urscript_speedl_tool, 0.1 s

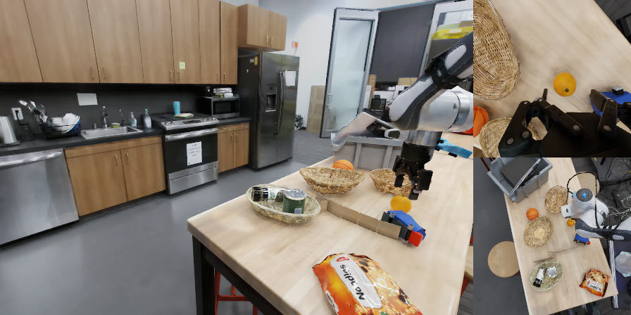R 538 330 652, 0 100 0, -14 0 -99, 84. Camera 403, 0 32 95, 100 -1 0

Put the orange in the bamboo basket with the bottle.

speedl(in_tool([0.000, -0.006, 0.069, 0.00, 0.00, 0.00]), a=5)
rq_move(15)
